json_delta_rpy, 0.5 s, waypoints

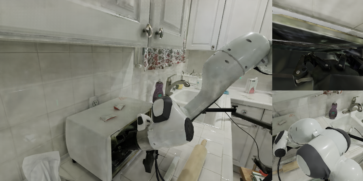R 738 58 66, 85 -11 -51, 4 99 -15, 88. Camera 484 503 471, 31 -90 -29, -94 -34 4

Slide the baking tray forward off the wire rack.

{"arm": {"position": {"x": -26.5, "y": -3.1, "z": 4.0}, "rotation": {"roll": -1.1, "pitch": 3.0, "yaw": -0.3}}}
